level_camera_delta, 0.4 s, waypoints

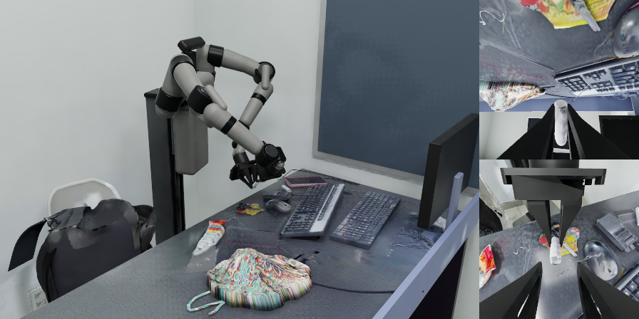R 82 668 1624, -36 71 61, 85 -3 52, 38. L 50 715 1666, 38 71 -59, 84 0 54, 12. Camera 839, 0 34 94, 100 0 0

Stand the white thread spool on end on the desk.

R488522516499500501501 L500500500500500500488
